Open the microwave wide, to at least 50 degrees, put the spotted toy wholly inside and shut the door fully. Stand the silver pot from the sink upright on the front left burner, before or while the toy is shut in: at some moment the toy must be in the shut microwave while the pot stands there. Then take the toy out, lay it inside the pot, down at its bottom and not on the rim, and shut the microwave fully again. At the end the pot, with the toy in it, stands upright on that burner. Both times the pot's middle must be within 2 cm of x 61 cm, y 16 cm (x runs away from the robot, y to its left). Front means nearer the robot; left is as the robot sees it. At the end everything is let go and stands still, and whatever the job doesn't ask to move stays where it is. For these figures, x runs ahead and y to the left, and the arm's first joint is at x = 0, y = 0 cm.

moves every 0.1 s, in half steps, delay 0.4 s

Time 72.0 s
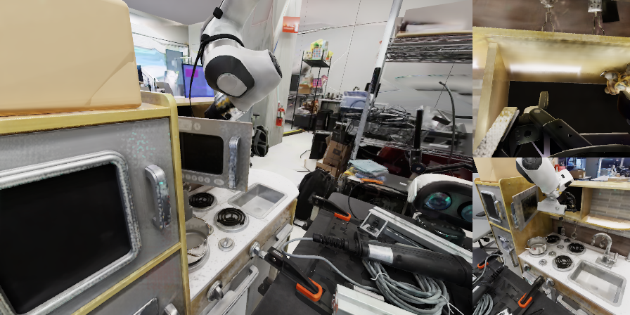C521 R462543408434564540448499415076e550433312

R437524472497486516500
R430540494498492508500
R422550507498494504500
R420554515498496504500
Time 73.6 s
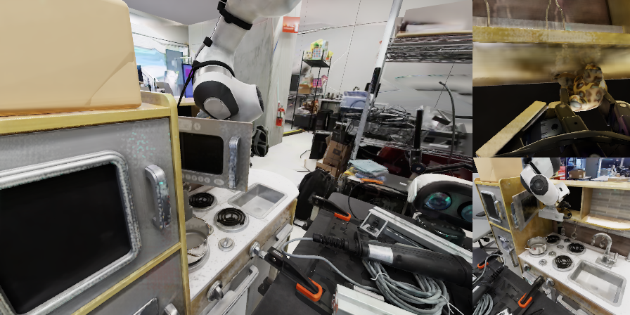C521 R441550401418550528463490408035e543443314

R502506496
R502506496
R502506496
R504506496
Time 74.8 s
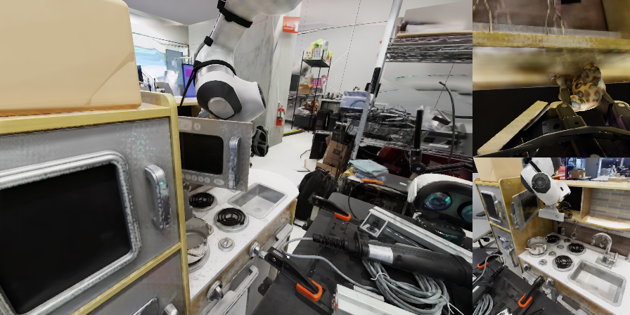C521 R444550400419553525465489407033e544441314

R520474485
R516476487
R514476490
R510478496
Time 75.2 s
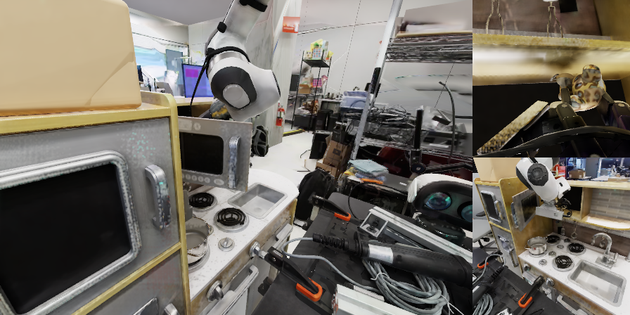C521 R452545398420555524464488407033e550434313

R508486500
R504494504
R502502504
R498506504
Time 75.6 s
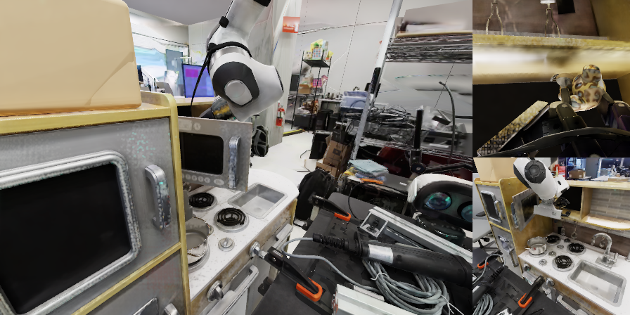C521 R454544396421556524463488408033e551432312

R496506502
R494504502
R494504502
R494504504
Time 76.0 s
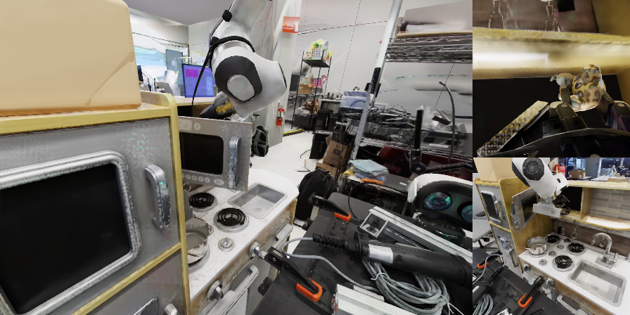C521 R455542396421556525463488408033e553430311

R496504504
R496504504
R496504504
R496504504
R494502504
R494500504
R496498504
R498498504
hold
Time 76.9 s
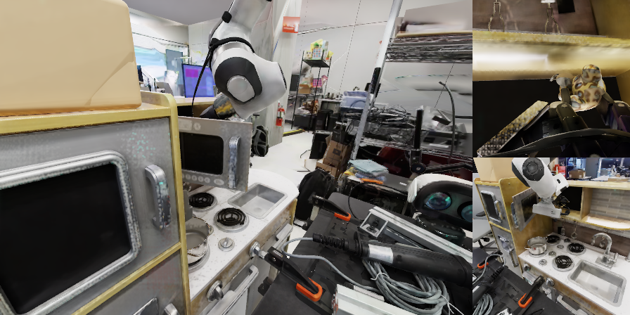C521 R455542396421556525463488408033e552430311

hold
hold
hold
R517500473498488496490
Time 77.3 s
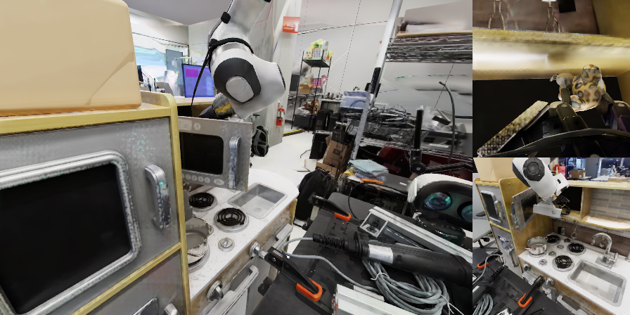C521 R454542396421556525463489408033e552430311

R534502449498478490490
R546502434498472488490
R559504418493466484490
R567504406491460482490
R555498420492468486490
R550514432490466486490
R546530442489462484490
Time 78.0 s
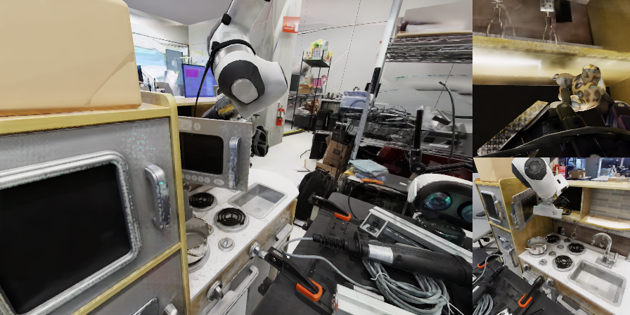C521 R457545393422560519470492405033e553430311

R540556453491454482490
R535576463491452482490
R527588465493450484490
R517596463496450486490
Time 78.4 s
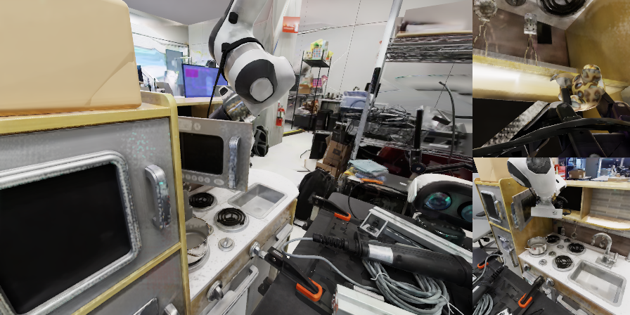C521 R463547385426567506486493401033e556426311

R507596458500448492490
R500594452502446494490
R498590446502444498490
R498588444502444498490
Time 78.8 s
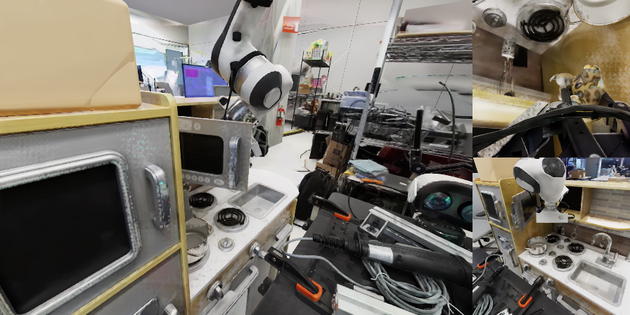C521 R469557380432573488509491401033e555429314

R497562460500458500490
R495564464500464500490
R493568464500466502490
R493572460500466502490
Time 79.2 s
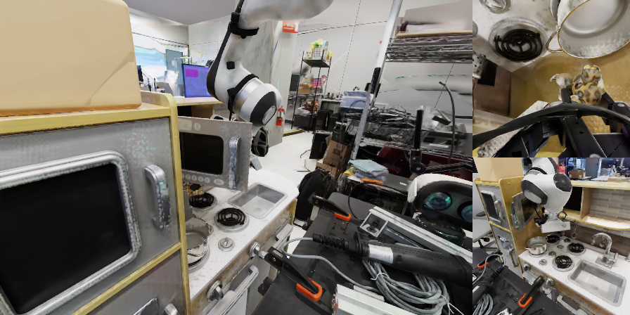C521 R469570373440575472533492406033e549437318

R493580462498470502490
R491576466498476500490
R489568474496480500490
R489554478496484500490
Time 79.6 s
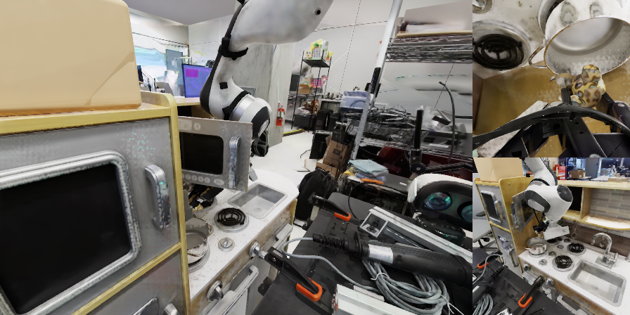C521 R469581368446576464549494413033e545444321

R489542484496486502490
R494524488496490502490
R494518492496492502490
R496514492496494502490
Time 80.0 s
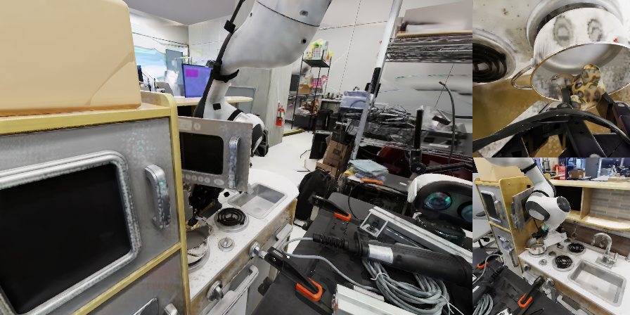C521 R468592363450576459558494419033e541452323

R496514490496494502490
R496516490496494502490
R496516490496496500490
R494516490e496518506
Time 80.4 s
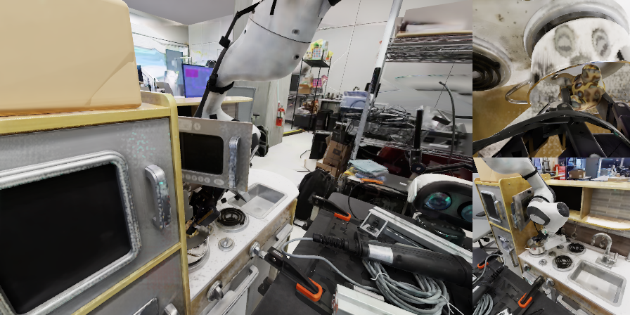C521 R467597362451576458560494420033e540457324

R496514492
R496508492496496502519
R496502492496496502519
R496498492496498502519
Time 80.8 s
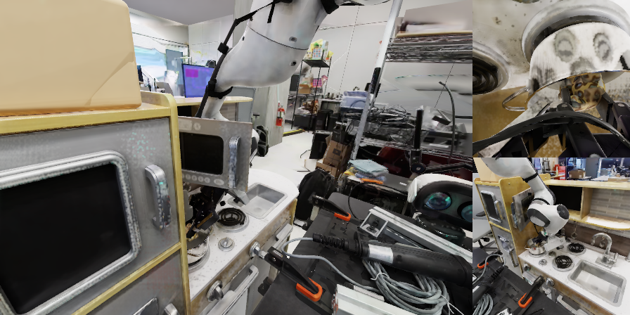C521 R466600361452576457561494421033e539459324

R496496494496498502512
R498496494
R498498494
R498498496
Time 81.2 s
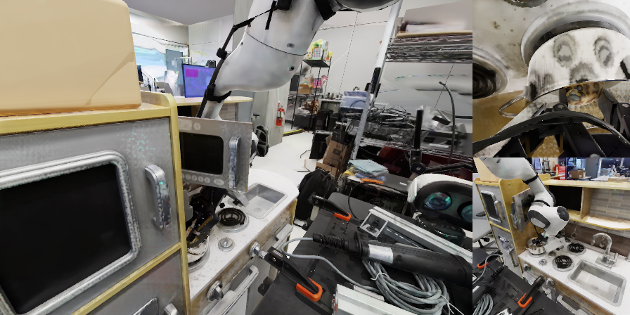C521 R466602361452576457562494422044e539460325

hold
hold
hold
hold
